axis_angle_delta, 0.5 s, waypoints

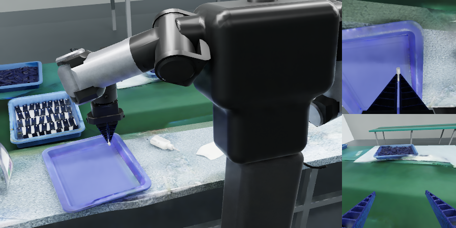R 541 -212 139, 95 15 -27, 15 -99 -3, 103. L 356 340 72, 0 0 -100, 4 -100 0, 6. Camera -875 506 888, 82 -26 -50, -30 -95 0

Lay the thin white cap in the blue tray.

left position: 2.4 2.4 -4.8; rotation: -0.04 0.03 -1.00 2.0; gripper: 0.0
